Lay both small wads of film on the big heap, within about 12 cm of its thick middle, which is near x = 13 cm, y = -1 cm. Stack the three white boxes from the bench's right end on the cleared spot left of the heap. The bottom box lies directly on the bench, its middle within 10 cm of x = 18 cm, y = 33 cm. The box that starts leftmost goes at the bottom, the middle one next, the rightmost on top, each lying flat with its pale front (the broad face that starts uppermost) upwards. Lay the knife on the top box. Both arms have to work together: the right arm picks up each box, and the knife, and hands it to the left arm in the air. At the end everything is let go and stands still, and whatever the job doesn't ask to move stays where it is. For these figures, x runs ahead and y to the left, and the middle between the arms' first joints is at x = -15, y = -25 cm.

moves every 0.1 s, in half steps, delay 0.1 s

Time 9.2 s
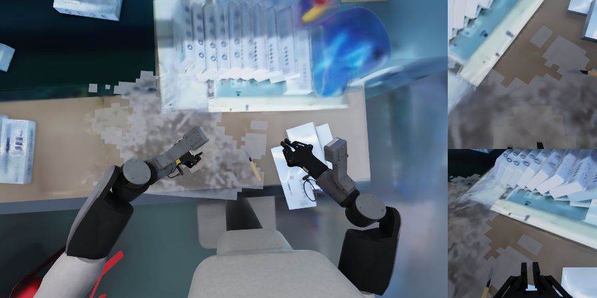C588 R551648260445552565583526550008e574611138 L482663257540588526557499418035e413603170

R563506361483524542512 L455456523503488501505
R561506363485524541507e489374428 L422448532502476499500
R561506361485524541509e509380442 L388472536501458502505
R557508356483522542506 L369496537501446502500
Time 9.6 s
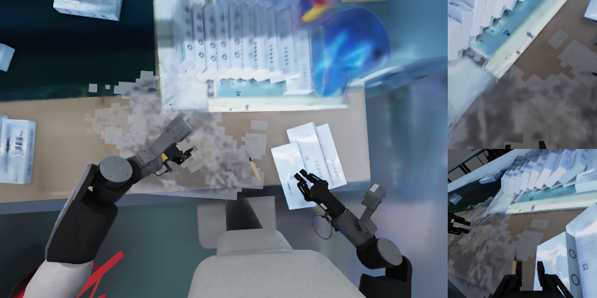C588 R563645231440534573574558533022e570586121 L468655262534588533569500428041e412601167

R556504359484520544509 L361512533500440500506
R558502365486522543507e522424479 L361512533500440500500
R550532391492526537514e533466490 L362510535500438500506
R538564410497526533511 L362508537500438500500
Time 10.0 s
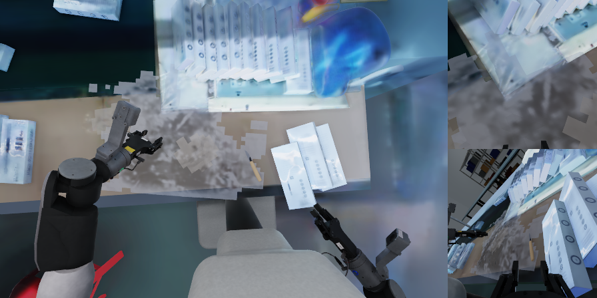C588 R572644209443522579559578520032e571574116 L443657268520588542591500458047e417605161

R518582462504526524515 L364506540502440499506e473480520
R507592502511524513510e518580521 L348508540499438504500
R500570519513518508509e529566521 L355518539499444504505
R498556513506510506505 L381524541501456502500e504518545
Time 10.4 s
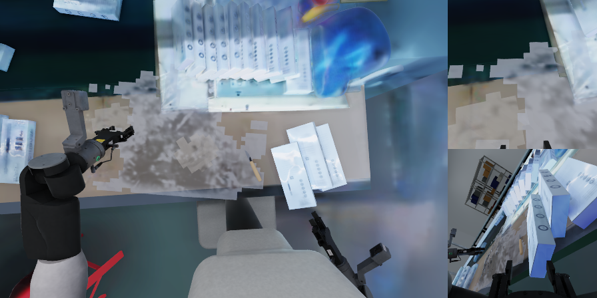C588 R576659202455511588550586515049e574581118 L417660275500589547600500499054e417606164

R501528508503506503500 L433530533501478497500e487498534
R500510506 L466530525500494500500
Re531492497 L490518512
Re533492497 L496504508e489490506
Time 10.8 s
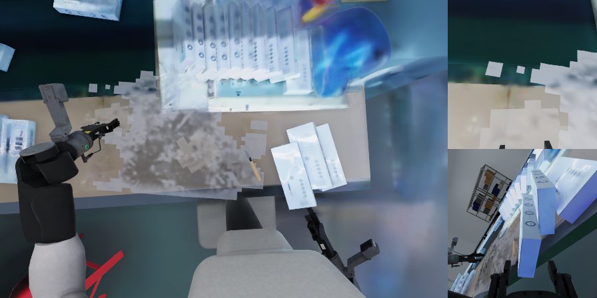C588 R576664203458508590549586515052e576587120 L404667280494589546599500513056e416607170

R498502494 L498494505e492490501
R501502497 L496496501
hold
hold
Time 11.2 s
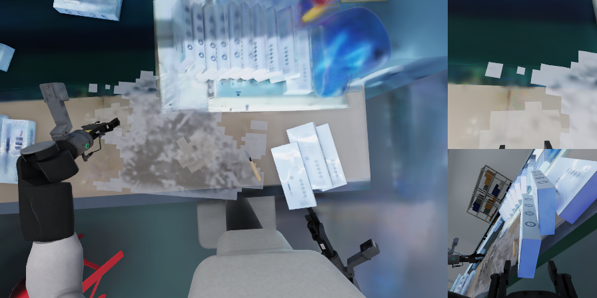C588 R575664203458508590548586515052e579586120 L404667281494589546599500513056e415606170

hold
hold
hold
hold
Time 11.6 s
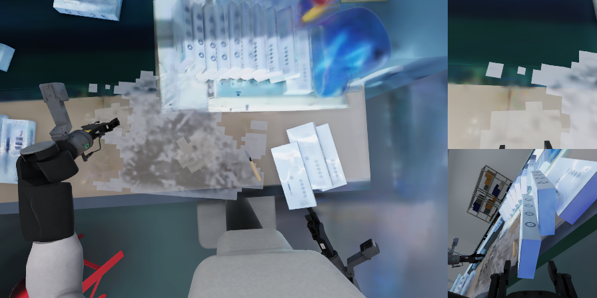C588 R575664203458508590548586515052e580586120 L404667281494589546599500513056e415606171

hold
R505496515498500505500 L500508506
R508492529496502512500 L500520511
R499492545498500511496e537500504 L500526513
R488496555500500506500e544504505 L500524513e482482515
R479496548501498504494 L500520513500500500495e477478513
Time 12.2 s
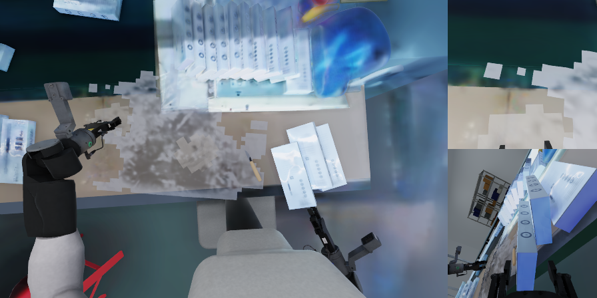C588 R577664209459509591543589511051e584586120 L404670283494588546599499513056e415606172

R480496539 L492518507499500503495
R489498523501498502484e521504505 L497510503500500500460
R493496511502498499485e520500503 L498506501500500500460
R496498501502498499490 L499506498498500501460
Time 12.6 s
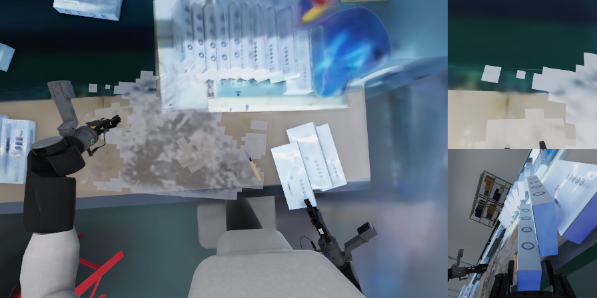C588 R574664215458508591542590512038e588587121 L404672284494588547599500513033e412603174

L501506497497500499477
L501504497497500499477
L501504497500500500477
L501504497
